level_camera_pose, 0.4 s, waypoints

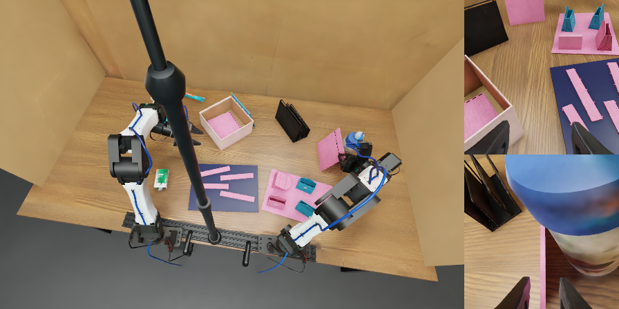R 470 866 446, -16 61 77, 95 32 -5, 24. L -123 821 504, 92 39 -8, -13 10 -99, 45. Camera 1003, 1 89 46, 100 -1 0
R617717361484561577595532495024 L469705376592539492487510401045

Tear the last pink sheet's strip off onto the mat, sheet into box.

R617716361484561577595532495000
